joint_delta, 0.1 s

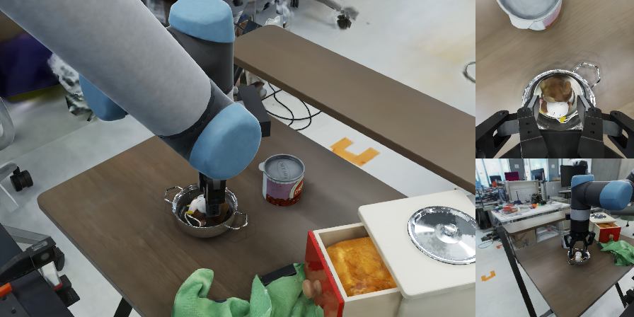R joints -180 -48 104 -146 -90 28, 603 138 49, 0 0 -100, -46 -89 0, 47. Camera 234 -366 634, 50 59 -64, 77 -64 0

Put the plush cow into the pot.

R500501500500500500511
